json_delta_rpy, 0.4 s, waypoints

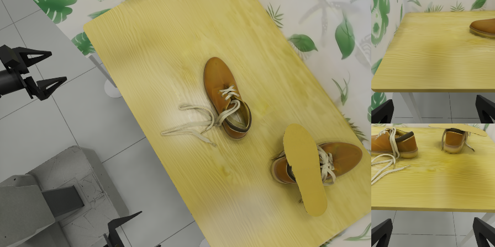R 438 -258 138, 92 -2 -39, -1 -100 2, 89. L 446 250 145, 93 1 -37, 1 -100 0, 89. Base. Camera 603 -179 753, 10 16 -98, 84 -54 0

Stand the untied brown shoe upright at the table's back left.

{"left": {"grip": 0.98}, "base": {"forward": 18.9, "left": 7.2, "turn_left": -0.3}}
